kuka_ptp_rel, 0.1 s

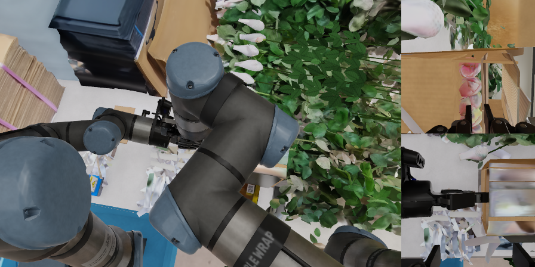R joints -27 -84 -105 -81 90 62, 323 27 267, 0 0 -100, 1 -100 0, 82. L joints -75 -103 -138 -83 18 55, 367 -1 113, 0 -98 -18, 0 -18 98, 17. Camera 127 -17 899, 32 6 -95, 17 -98 0

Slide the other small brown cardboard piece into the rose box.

R: GRIP(82.3)
L: PTP_REL {A1 1.61, A2 1.03, A3 0.35, A4 -2.67, A5 1.59, A6 1.45}
L: GRIP(16.9)
